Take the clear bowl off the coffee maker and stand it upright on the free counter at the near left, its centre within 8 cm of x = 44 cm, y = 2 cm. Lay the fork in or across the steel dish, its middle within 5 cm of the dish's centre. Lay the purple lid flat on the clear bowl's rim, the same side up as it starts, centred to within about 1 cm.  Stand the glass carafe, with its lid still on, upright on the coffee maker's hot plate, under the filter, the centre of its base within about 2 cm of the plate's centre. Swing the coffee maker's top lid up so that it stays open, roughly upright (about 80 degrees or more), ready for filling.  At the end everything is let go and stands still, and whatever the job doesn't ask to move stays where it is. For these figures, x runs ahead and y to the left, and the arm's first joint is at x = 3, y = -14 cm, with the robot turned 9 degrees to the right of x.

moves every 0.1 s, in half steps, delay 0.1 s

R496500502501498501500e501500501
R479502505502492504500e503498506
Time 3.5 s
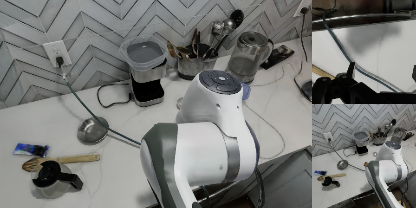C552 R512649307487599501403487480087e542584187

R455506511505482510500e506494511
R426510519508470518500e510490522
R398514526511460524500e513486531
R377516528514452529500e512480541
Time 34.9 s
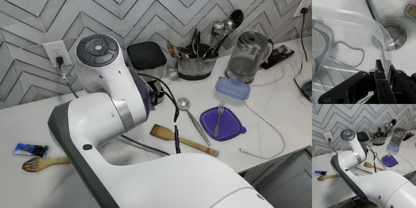C552 R458637349482591537421509439010e533573223

R487558434506504500490
R487556434504504501490
R487556434504504501490
R487554434504504501490
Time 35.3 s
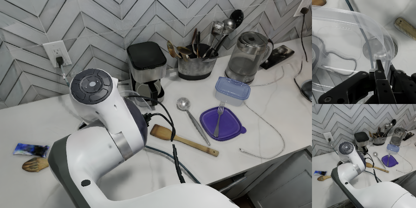C552 R456648338483591537421510439010e535574217

R486554436504504501490
R486554436504504501490
R483554436504504501490
R483552436504504501490
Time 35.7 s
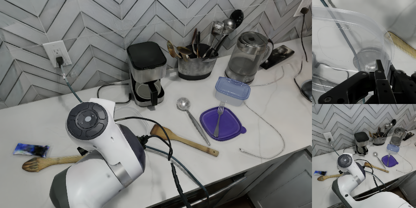C552 R454658328483591537421510439010e536574212

R480552436504504501490
R480552436503504503490
R480550436503504503490
R479550437503504503490
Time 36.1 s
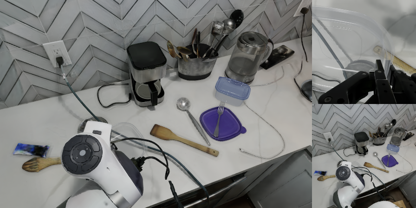C552 R452668318484591538421511440010e537575208

R477552436503504503490
R474552436504504504490
R476556443503502506490
R478554453
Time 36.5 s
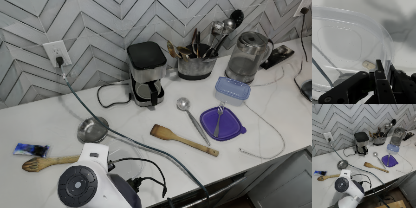C552 R450679308484591538421511440010e536576205

R481548464
R479540473
R478528483
R477524493
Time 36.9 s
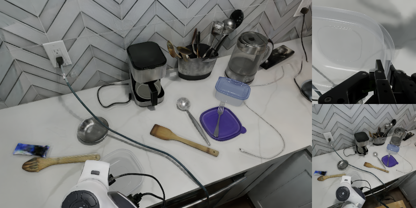C552 R450687301484591539421512440010e535576204

R477522501
R478520507
R478520507
R476512508
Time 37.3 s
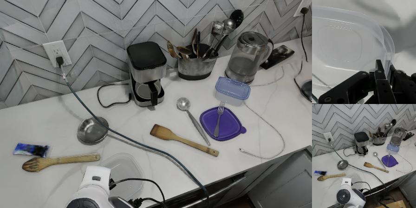C552 R450691300484590539421511440010e534576205

R475512507
R475512507
R476514505
R478512507
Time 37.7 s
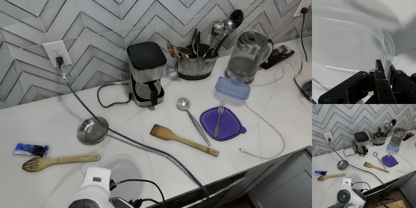C552 R450693300484590539421512440010e532576206

R478506507
R476502505
R476498505
R476496505
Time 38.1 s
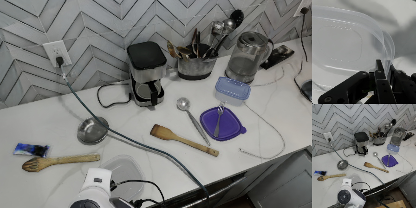C552 R450695300484591539421512440010e530575207

R476496505
R479496505
R482498505499502501523
R485498505499502501523
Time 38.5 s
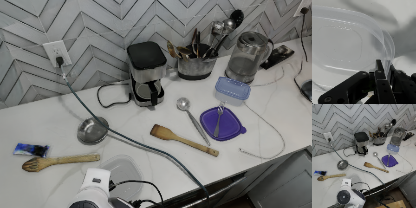C552 R449694300483590540420511441010e530575208

R492498503499500499522
R499500501499500499512
hold
R506500500
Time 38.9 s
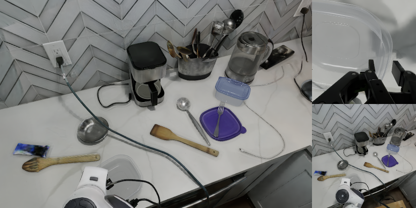C552 R447694301482590539420510441033e529575210

R506500500
R504500498
R504498498
R504498498
R504498498
R503498500
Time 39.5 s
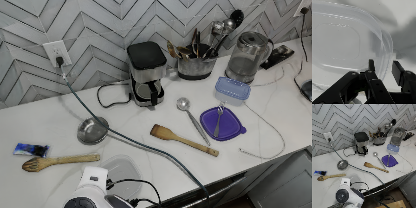C552 R447695301483591539420510441033e529575210

hold
R501496499
R501496499
hold
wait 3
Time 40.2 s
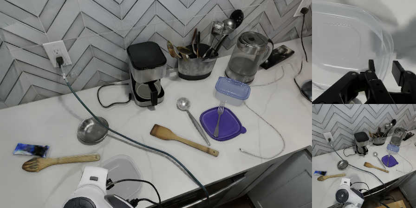C552 R447694301483591539420510441033e529575210

hold
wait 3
R504482490
R508464483
R519436479
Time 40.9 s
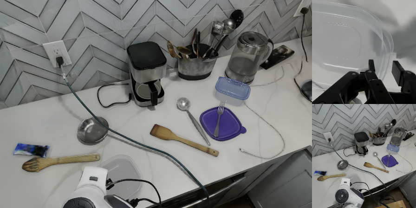C552 R448694301484591539420511441033e530575208

R530414479500504503500
R560408503497512503500
R585408526494518503500
R595434544492522503500
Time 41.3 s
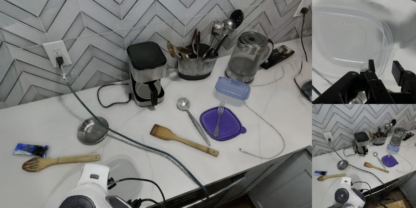C552 R452683299485591538418510443033e539578200

R594458551490522505500
R585480553489522503500
R582498556490522502500
R582506559490520502500
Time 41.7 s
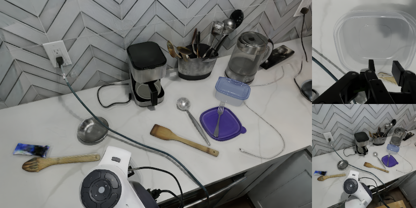C552 R466676306488593536412507452033e545581194

R580508557490520502500
R582508559490520502504
R581510560487520502500
R579510561487520502500
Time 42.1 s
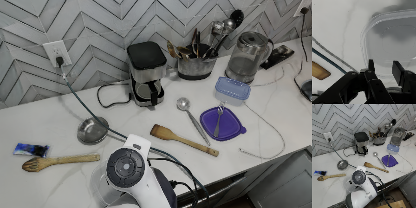C552 R479676313491594533408505461035e543580194

R578512566487520502500
R578512569487520502500
R575512569489520501500
R578512571489520501500
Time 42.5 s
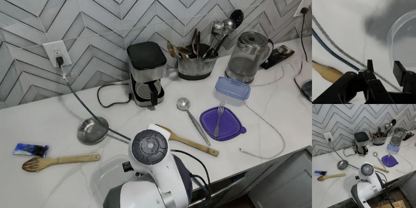C552 R491677320493595530405502470037e540579197

R580512573489520501500
R581512571487520499500
R583514573487520499505
R587514574487520499505
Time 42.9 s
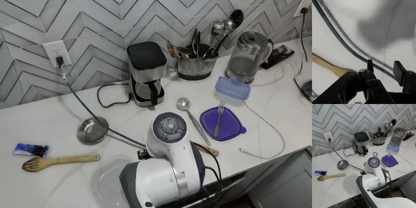C552 R502677327494596526402500479037e537577202

R587516574489520498500
R588516575489520498500
R590516577487520496500
R590516574487520496500
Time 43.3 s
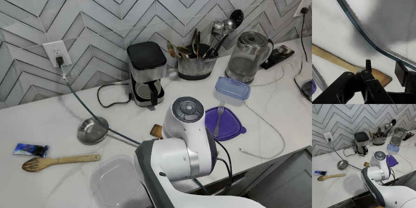C552 R513678335496597522401498489042e535575210

R591516575487520496500
R593518576489520498500
R594518575489520498500
R596520576489520498500
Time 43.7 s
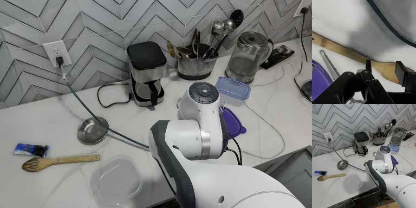C552 R525678343497598518400497499042e534573220

R597520575487520496500
R595520573487518496500
R597522575487518496505
R598524576487520496505
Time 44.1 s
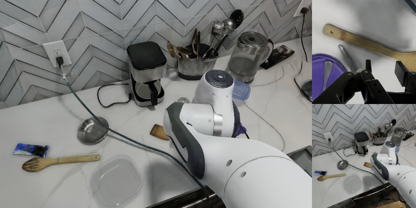C552 R537679351498599513400497509042e534573230

R597526575487520496500
R598532573486520498500
R598536573486522498500
R594538569487522499500
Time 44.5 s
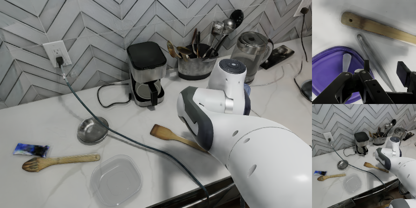C552 R549680359499600508402498517047e535574241

R571534556490518499500
R559536551492516500500
R550534546493516499500
R549534542494516500500
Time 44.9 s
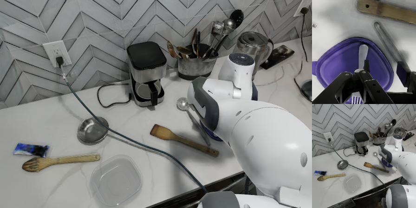C552 R558683365500600504403499524047e537576251

R547532537494514500500
R544530532494514500500
R538528529494512500500
R535526527496512502500
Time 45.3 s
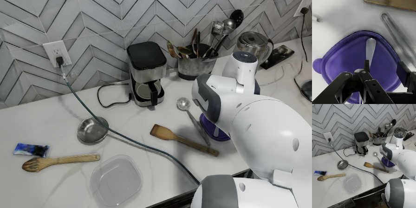C552 R563686368500600502404500527047e537578257

R531524525496512502500
R532524524496512502500
R531526523496512499500
R528524520497510500500
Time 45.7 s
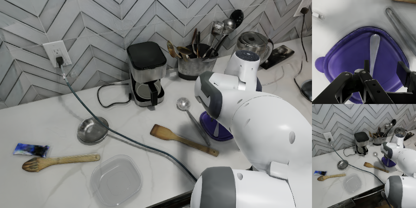C552 R566687370500600501404499529047e538579260

R524522519497510500500
R519520515497508500500
R518518513497508500500
R517518511497508500500
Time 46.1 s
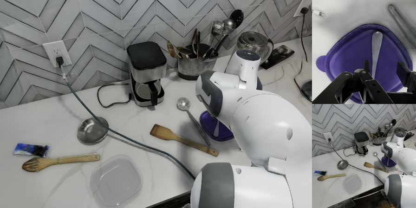C552 R567688371500600501405500530047e538580261

R517518511497508500500
R516516509499506499500
R512512508
R505506507
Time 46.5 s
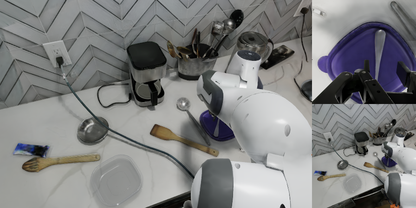C552 R568689372500600500406500533047e539581263

hold
hold
R499496499
R497496497
